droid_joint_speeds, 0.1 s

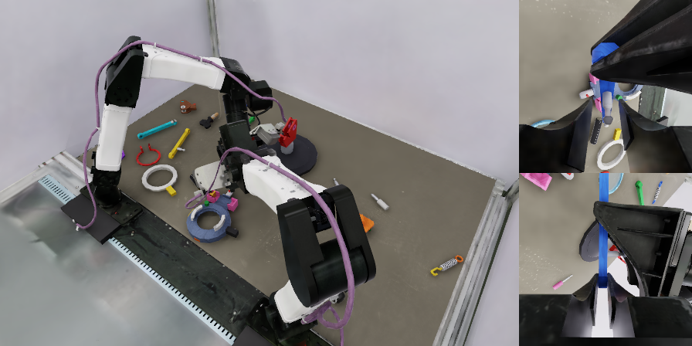R joints 60 76 50 -20 11 -93, 243 -24 161, 49 50 -72, 34 65 68, 11. L joints -35 114 93 -71 41 46, 231 32 118, -41 -52 -75, -87 -3 49, 36. Camera -230 -399 776, 54 42 -73, 60 -80 -1

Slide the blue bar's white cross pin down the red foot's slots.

[0.00, 0.00, 0.00, 0.00, 0.00, 0.00, 1.00, 0.00, 0.00, 0.03, -0.03, -0.01, 0.00, 0.58]
